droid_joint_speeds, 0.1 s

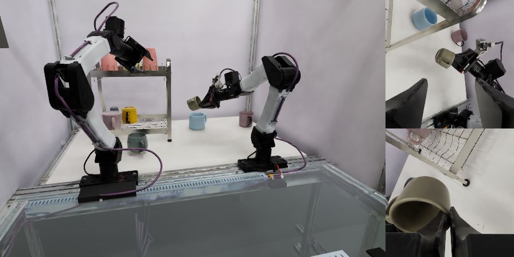R joints 12 72 40 12 -37 31, 323 -119 199, 61 74 -27, 45 -61 -66, 5. L joints -24 54 78 -42 8 -54, 241 146 407, 82 -50 -29, -9 -61 79, 58. Camera -824 188 469, 92 -22 -31, -23 -97 0

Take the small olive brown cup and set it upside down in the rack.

[0.32, 0.13, -0.22, 0.99, 0.00, 0.21, 1.00, -0.38, -0.31, -0.77, 0.58, -0.08, -0.71, 0.36]
